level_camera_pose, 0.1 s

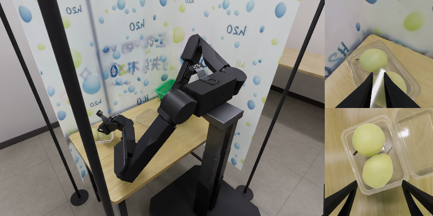R 50 773 1068, -28 93 -25, -58 5 81, 85. L -374 770 899, -78 56 28, 34 -1 94, 21. Camera 864, 0 56 83, 100 0 0
R512693517472593475442505581085 L406692475422556528534499594021

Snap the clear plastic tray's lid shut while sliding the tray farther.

R513686520472593475439503580084 L407694474424559528534500594020
